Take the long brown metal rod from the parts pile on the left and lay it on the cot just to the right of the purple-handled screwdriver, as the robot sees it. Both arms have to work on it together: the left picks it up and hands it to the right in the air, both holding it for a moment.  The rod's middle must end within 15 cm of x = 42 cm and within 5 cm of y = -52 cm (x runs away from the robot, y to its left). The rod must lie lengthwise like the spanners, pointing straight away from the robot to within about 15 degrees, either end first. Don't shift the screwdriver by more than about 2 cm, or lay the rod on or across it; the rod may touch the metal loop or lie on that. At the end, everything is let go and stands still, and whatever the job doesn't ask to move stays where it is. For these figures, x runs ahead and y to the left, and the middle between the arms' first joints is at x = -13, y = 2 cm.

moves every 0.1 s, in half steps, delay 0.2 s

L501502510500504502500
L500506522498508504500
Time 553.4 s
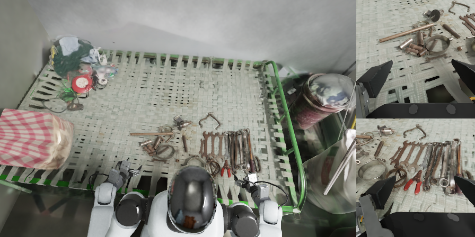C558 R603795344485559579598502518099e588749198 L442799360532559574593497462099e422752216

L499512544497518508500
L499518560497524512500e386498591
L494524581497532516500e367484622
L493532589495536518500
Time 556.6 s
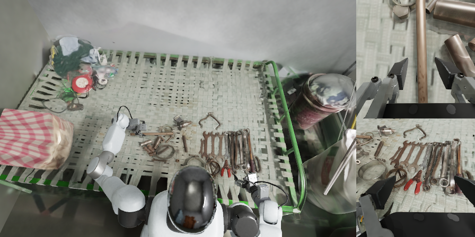C558 R603795344485559579598502518099e588749198 L447842432542589517502518402048e406759331

L508522503500500500495
L504510502500498500460
L504502502500500500462
L502500502500500500473
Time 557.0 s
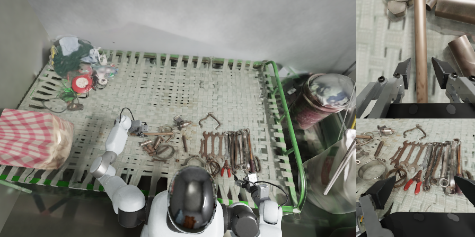C558 R603795344485559579598502518099e588749198 L449847433541589517502518402033e409760332

L502500500500500500481
L502500500500500500481
L502500500500500500481
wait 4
R495498508500496498500 L502486500
R489498515500492496500 L502472500
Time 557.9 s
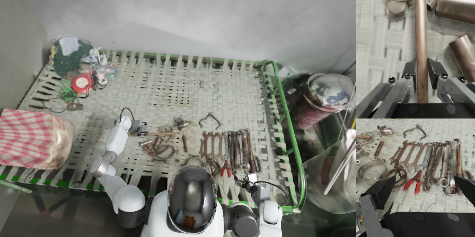C558 R603795344485559579598502518099e589749198 L449847433541589517502518402020e409760332

R476496532502484494500 L506440502
R467494543501478492500e585496532 L510414505
R456494559501470488500e614494554 L538388505508502497490
R447494568503464486500 L562378499510506497490
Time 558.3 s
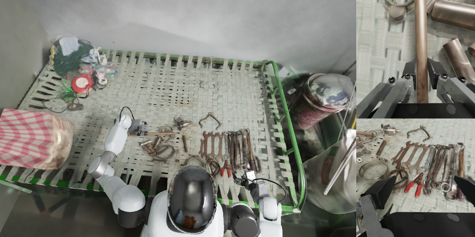C558 R600794350479560578596497527099e598750203 L449839431540590516503516401020e406759331

R444496576503462486494 L599394487516512497490
R444498578503462484494 L621414483520516497490
R444500580503460484486e630474629 L634440474520518497490
R444502578501460484489e625454639 L638456472520516497490e508512499
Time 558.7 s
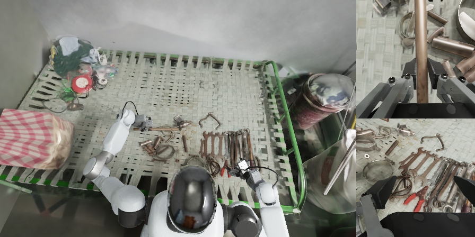C558 R588793364466561572585487551095e622749221 L465820430542588521498525403020e403757329

R448508578501460482482 L640470467520516497490e518518503
R446508578503462484487 L640476465520516498490
R446514578503462484482 L642482465520516498490
R448516578501460482488e519512643 L642486465520516497490
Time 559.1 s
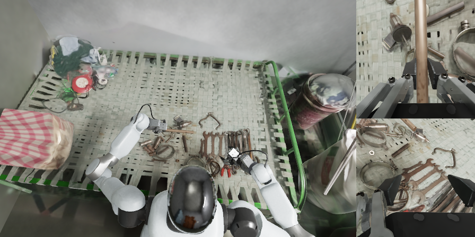C558 R578793379456564563568478570079e640744245 L488814425545585528490536407020e406760329

R450518576501462484483e494536633 L638490466520516497490
R450518576503464486488 L634492466518514497490
R454524562501470488492 L618492469514510497490e559536512
R464522551501476490500 L600494474510508497490e559534510
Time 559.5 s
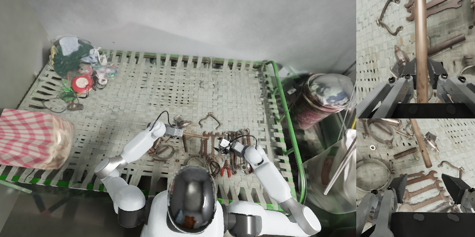C558 R567796393448569550543470585060e644747271 L516813418549580534481548415020e414766331

R476520532502484494500 L567496483504504498490
R483516519502490496500 L543496489
R494510506 L518496499
R496502502 L508494503
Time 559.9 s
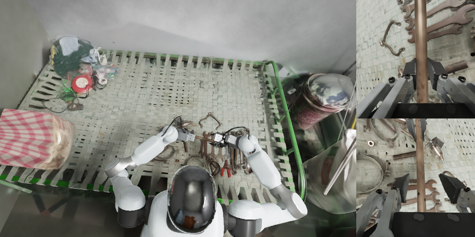C558 R560800402445572543527467590055e639753286 L533813413551578536477553418020e424771333

L501494508
L501492508
L500492506
L500492506
L500494504
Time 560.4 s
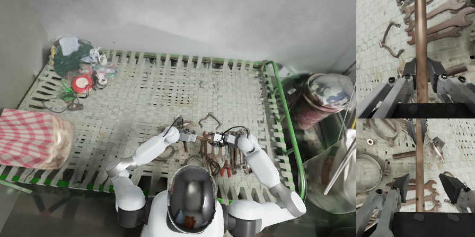C558 R560800402445572542526466591055e638753287 L535813413551578536477552418020e425771334

L500496504
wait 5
R489516509
R477532518
R468544522498500500488
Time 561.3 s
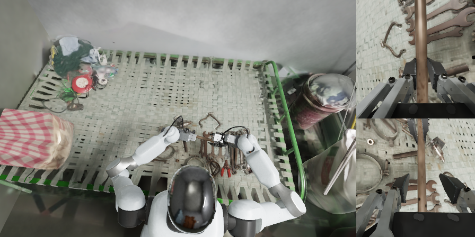C558 R559801403445572542526466591055e638754288 L535812413551578536478553418020e425771334

R466548527498500500488
R472540522500500502486
R479530516500500500492
R493516509500502500460
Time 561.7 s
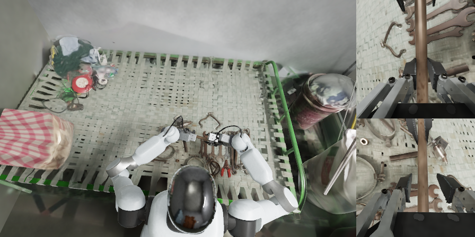C558 R553809407445572542525467591044e633759293 L535812413551578536478553418020e425771334

R498504504500500500461
R504502500498500500472
R504502500498502500481
R502502502500502500481
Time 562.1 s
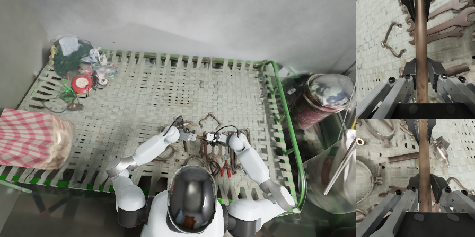C558 R551811408445572542525466591020e631760294 L535812414552578537478553418020e425771334

R502502502500502500481
hold
hold
hold
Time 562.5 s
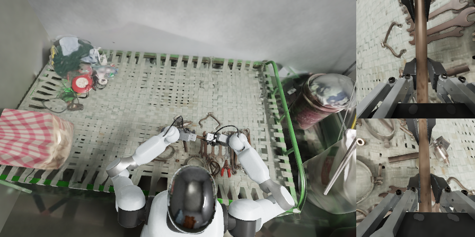C558 R551812408445572542525467591020e631760295 L535812414552578537478553418020e425771334

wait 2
L500500498500500502535
L500500498500500500535
L502500498500500500530
R494490500 L500504496500500500512
R506492496 L489494493500500502508
R520492495 L483484489500500502506
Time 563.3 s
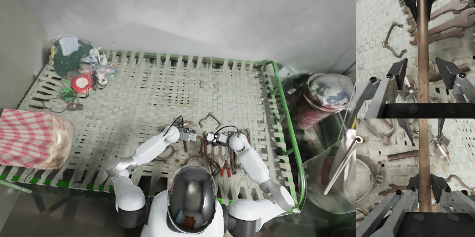C558 R552813408446573542526467591020e631760294 L535811414552577537478554419052e425771334

R545496491 L463464487e479502482
R559498486500502500490 L447448486e466498476
R585500486496518502490 L429450491
R599500485494530506490 L423458496
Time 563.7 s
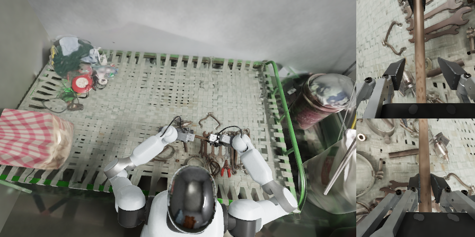C558 R557812407445572542526467591020e634758291 L530807411551578537477553418059e421770332

R613498483495542508490 L418470504
R617498483493548511490 L420478508
R619498483491548511490e512486425 L438488509
R619496485493548511490e507490433 L456494507
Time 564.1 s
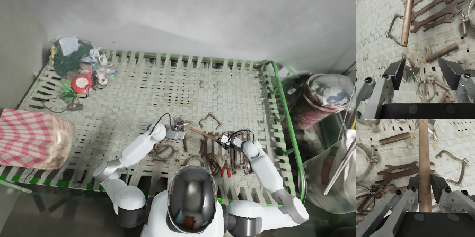C558 R578812404452571552549472583020e640754279 L514799411551578537477554419059e411767327

R620496489493550511490 L482498501
R620498489493550509490 L492500501e502506494
R620500493493550511490
R622500493493550511490
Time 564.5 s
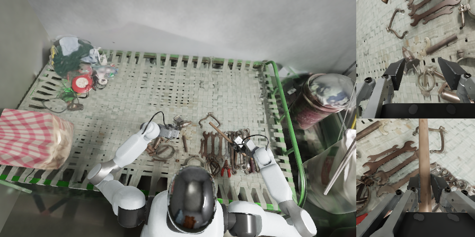C558 R602812401467572562577482562020e641751266 L507798413551578537477554419059e406765324

R624504495493550511490e498498476
R622508495493550511490e499498486
R624516495491550509490
R622518495493550511490
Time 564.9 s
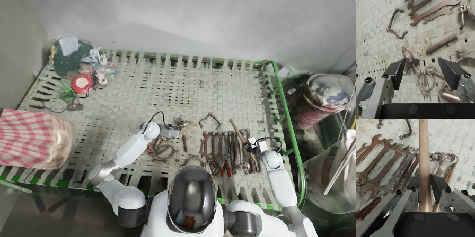C558 R626813400485573566595492531020e641751260 L507798412551578537477554419059e407765324

R614532495493544509490
R608542496492540507490e511484519
R584556496494526504490e510488521
R570562497498512500490
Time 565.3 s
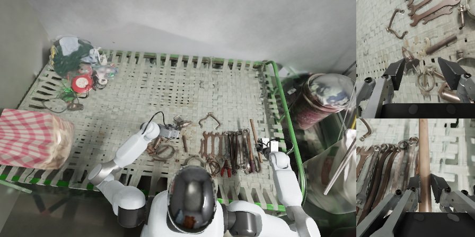C558 R649818399501576565600500498020e642749260 L507798412551578537477554419059e407765324

R544568497
R530566498
R514554499e503496520
R510544499e507490517
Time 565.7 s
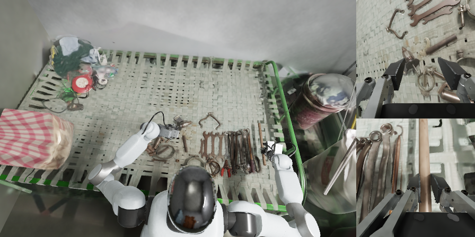C558 R661830398506577563599501489020e643749264 L507798412551578537477554419059e407765324

R508532499
R504522500
R500514504
R500510504
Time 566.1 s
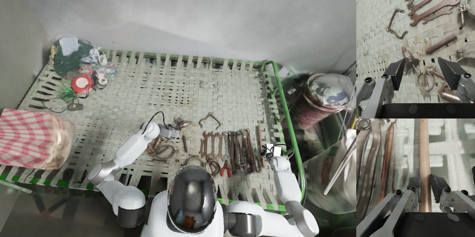C558 R663838398506578563599501489020e643749267 L507798412551578537477554419059e407765324

R500506504e507488508
Re509486507
hold
hold
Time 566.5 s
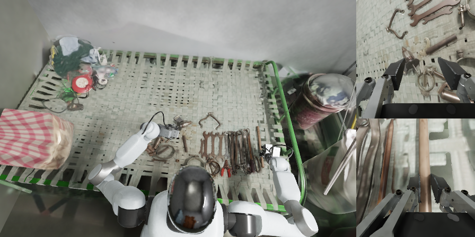C558 R662840398506577563599501489020e643749267 L507798412551578537477554419059e407765324

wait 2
R502498500500500500522
R500498500500500500522
R500498498500500500519
R496502496498500502507
